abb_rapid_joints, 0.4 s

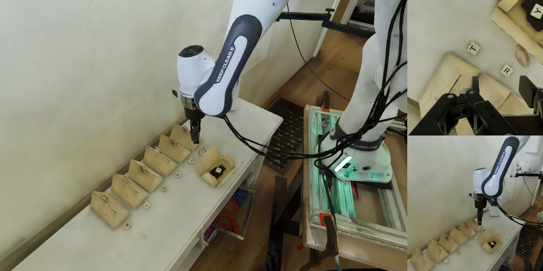R joints 9 26 -5 -136 5 161 -14, 492 30 118, -1 0 -100, -25 97 0, 53. Camera 298 571 764, 19 -64 -75, -96 -29 0
MoveAbsJ [9.5,25.8,-5.4,-136.0,4.6,160.5,-13.6], vmax, fine, tool0;
g_MoveTo 53.2;

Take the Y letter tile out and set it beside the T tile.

MoveAbsJ [8.0,21.6,-1.3,-143.4,-1.7,164.4,-28.4], vmax, fine, tool0;
g_MoveTo 54.1;
